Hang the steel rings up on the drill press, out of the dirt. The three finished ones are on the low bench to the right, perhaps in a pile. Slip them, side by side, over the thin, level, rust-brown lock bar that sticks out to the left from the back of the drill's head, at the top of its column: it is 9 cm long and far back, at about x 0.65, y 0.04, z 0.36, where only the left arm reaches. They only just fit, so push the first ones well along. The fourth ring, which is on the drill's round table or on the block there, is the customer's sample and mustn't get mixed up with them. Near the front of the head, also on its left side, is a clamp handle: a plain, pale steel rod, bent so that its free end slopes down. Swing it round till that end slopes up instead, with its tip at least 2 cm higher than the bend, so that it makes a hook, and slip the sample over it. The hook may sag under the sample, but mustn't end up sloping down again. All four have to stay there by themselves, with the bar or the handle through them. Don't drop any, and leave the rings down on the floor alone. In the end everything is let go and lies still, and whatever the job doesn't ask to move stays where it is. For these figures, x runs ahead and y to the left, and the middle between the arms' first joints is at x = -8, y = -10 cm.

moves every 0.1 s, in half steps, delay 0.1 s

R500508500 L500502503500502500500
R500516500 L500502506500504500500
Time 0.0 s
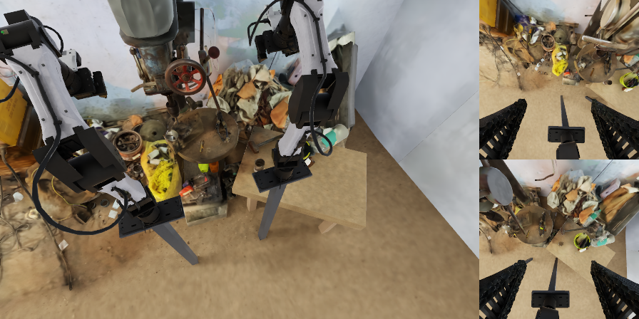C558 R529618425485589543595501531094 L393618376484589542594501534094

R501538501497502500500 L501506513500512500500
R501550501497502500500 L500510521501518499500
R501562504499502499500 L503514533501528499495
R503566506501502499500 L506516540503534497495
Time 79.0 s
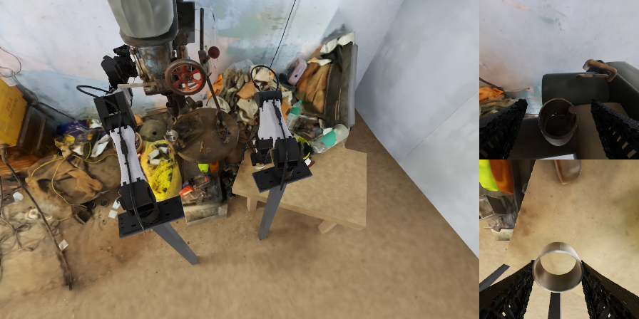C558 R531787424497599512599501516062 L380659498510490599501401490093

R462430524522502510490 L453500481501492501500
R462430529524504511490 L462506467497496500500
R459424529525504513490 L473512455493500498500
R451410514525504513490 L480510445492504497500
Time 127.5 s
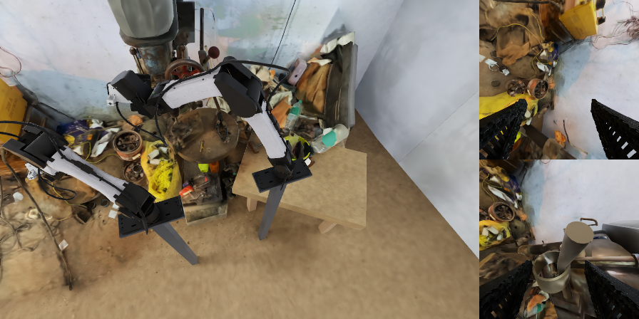C558 R411641417457534584516411544077 L301716394447552567481416551093

R508478449511516509509
R511480455511516509505
R513484470508514509500
R514486477507514507506
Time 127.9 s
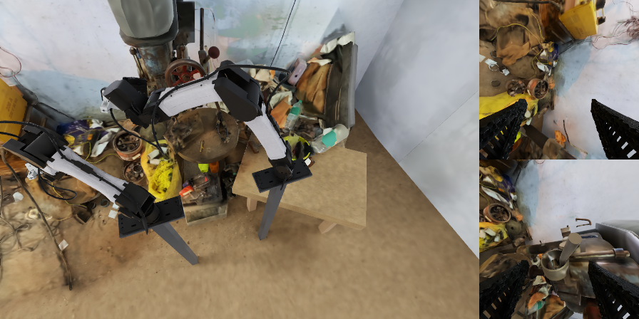C558 R410638409460528587520410538086 L301716394447552567481416551093

R515490481505512506506
R514492477506510503500
R511492474506508503500
R510492475506508503500
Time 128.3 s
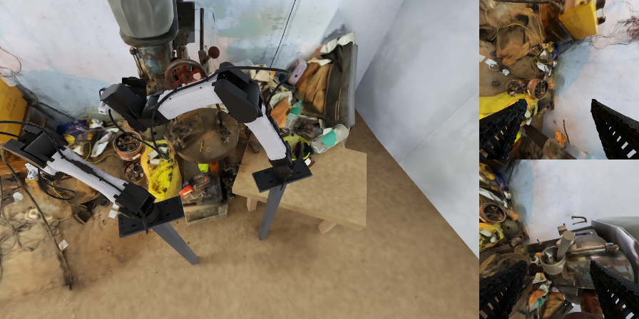C558 R411637407463525590523409535092 L301716394447552567481416551093

R511494476504508504500
R511494479504508504500
R509496483503506503500
R508498488
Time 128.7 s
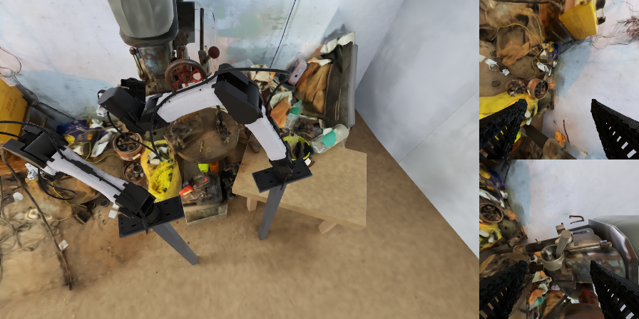C558 R412636404465523591525409532092 L301716394447552567481416551093

R506500489
R506500492
R505500490
R505502490
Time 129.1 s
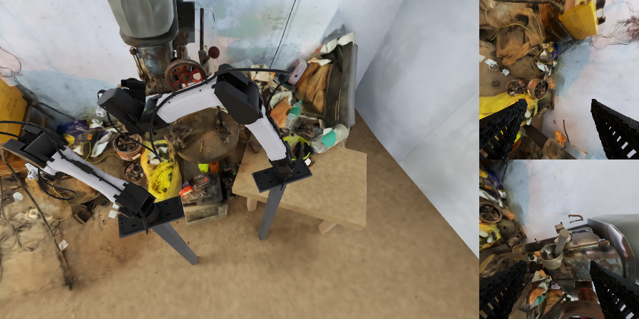C558 R412635404466522592526409531092 L301716394447552567481416551093

R505502493
R504502499
R504504502
R504504502
